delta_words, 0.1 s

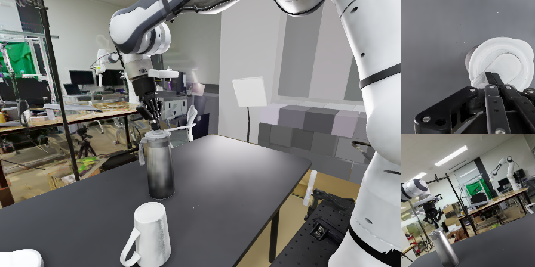R -154 176 650, 24 97 -8, -33 0 -95, 4. Camera 430, 0 30 95, 100 0 0

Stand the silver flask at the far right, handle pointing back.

R left 32 up 9 away 3 tipright 1 open 40
